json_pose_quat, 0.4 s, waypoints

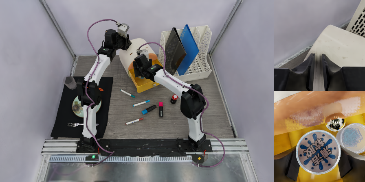R 448 -2 163, 75 15 -65, 19 -98 0, 65. L 614 81 268, 79 -55 -26, -57 -82 1, 15. Camera -160 8 963, 50 3 -87, 0 -100 -3
{"right": {"position": [0.448, -0.002, 0.163], "rotation": [0.041, -0.903, -0.087, -0.419], "gripper": 0.065}, "left": {"position": [0.614, 0.081, 0.268], "rotation": [0.184, 0.757, -0.235, 0.581], "gripper": 0.015}}

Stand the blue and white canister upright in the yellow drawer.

{"right": {"position": [0.449, -0.001, 0.146], "rotation": [0.034, -0.907, -0.090, -0.411], "gripper": 0.077}, "left": {"position": [0.614, 0.082, 0.268], "gripper": 0.014}}
